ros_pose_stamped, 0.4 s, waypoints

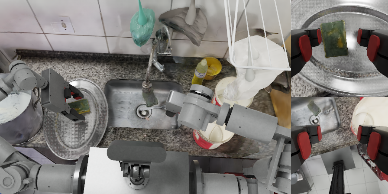R 302 -181 256, 22 -4 -97, -30 -95 -3, 106. L 409 340 47, 6 -30 -95, -99 -17 -1, 106. Camera -129 -34 1334, 43 2 -90, 6 -100 0
right_pose: {position: {x: 0.3023, y: -0.1807, z: 0.2562}, orientation: {x: 0.982, y: -0.151, z: 0.113, w: 0.003}}
right_gripper: {position: 0.1060}
left_pose: {position: {x: 0.4091, y: 0.3401, z: 0.0468}, orientation: {x: 0.754, y: -0.638, z: 0.124, w: 0.096}}
left_gripper: {position: 0.1060}

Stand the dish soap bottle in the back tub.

right_pose: {position: {x: 0.4527, y: -0.2280, z: 0.2286}, orientation: {x: 0.946, y: -0.191, z: 0.257, w: 0.046}}
left_pose: {position: {x: 0.4091, y: 0.3401, z: 0.0469}, orientation: {x: 0.754, y: -0.638, z: 0.124, w: 0.096}}
left_gripper: {position: 0.1058}
